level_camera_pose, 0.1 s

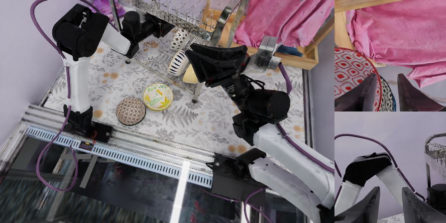R 64 318 298, -65 -58 49, 52 13 85, 24. L 22 543 662, 76 -1 65, 9 -99 -13, 23. Camera 705, 0 91 41, 100 0 0
R516580324435442549552513585024 L506636416576499565509401487023

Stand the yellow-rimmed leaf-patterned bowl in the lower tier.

R516580324435442549552514585024 L505629413570495571509402484024
